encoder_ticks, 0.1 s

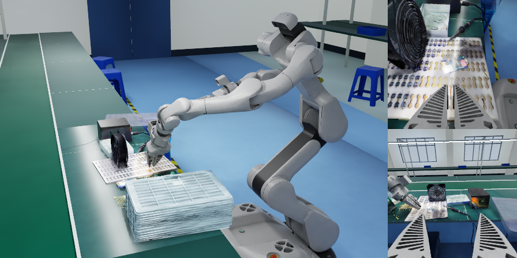R joints -127 4 7 -164 6 -16 7, 348 -249 195, 95 2 -32, 1 -100 -3, 119. L joints -15 17 69 -44 -16 21 -62, 645 -15 30, 9 -55 -83, -99 -15 0, 12. Camera 1061 1690 833, -32 -88 -34, -94 34 0
600,2096,2132,179,2112,1868,2126,119,1880,2237,2835,1550,1866,2292,1338,12

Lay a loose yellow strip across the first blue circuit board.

600,2096,2132,179,2112,1868,2126,119,1881,2234,2838,1557,1868,2288,1339,13
